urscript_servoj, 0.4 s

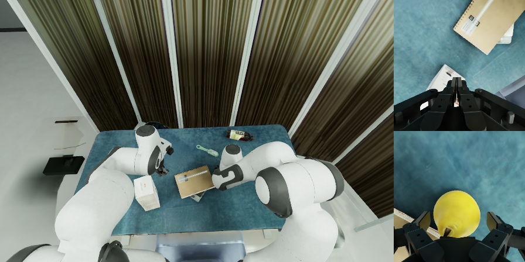R joints -3 17 16 -143 -10 159 14, 451 -123 46, -1 2 -100, -60 -80 -1, 85. L joints -2 -22 -3 -151 -1 129 -16, 394 219 243, -1 0 -100, -54 -84 0, 1. Camera -45 15 1099, 64 2 -77, 2 -100 -1
servoj([-0.0562, 0.3048, 0.2861, -2.4921, -0.1765, 2.7757, 0.2378]) # right
rq_move(0) # right
servoj([-0.0291, -0.3849, -0.0528, -2.6375, -0.0221, 2.2476, -0.2739]) # left
rq_move(251) # left

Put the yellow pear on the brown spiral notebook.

servoj([-0.0108, 0.3255, 0.2469, -2.4817, -0.2309, 2.7877, 0.2975]) # right
rq_move(120) # right
rq_move(254) # left
